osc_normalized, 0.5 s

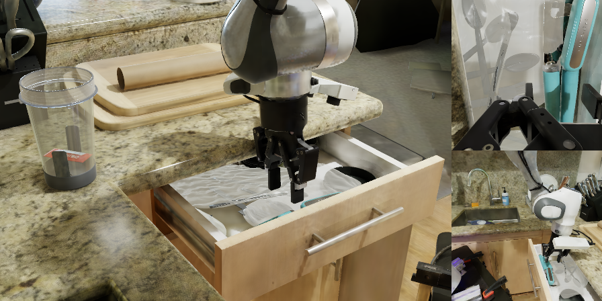R 427 -230 110, -10 7 -99, -79 61 12, 59. Camera 236 538 590, 32 -83 -46, -93 -36 0

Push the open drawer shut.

[-0.067, 0.055, 0.140, -0.101, -0.039, -0.908, 0.99]
